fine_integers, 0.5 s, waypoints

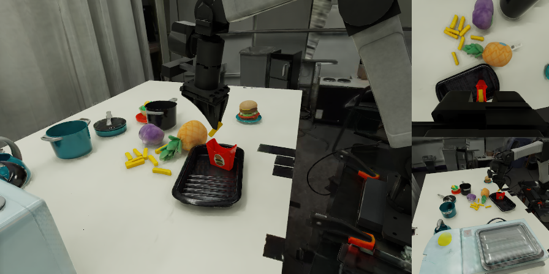R 403 28 128, 20 -2 -98, 4 -100 3, 9. Camera 103 480 380, 53 -71 -47, -81 -58 -4
40315,2816,12849,30991,596,3138,898

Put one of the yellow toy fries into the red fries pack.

39478,2579,13624,31186,857,3004,0
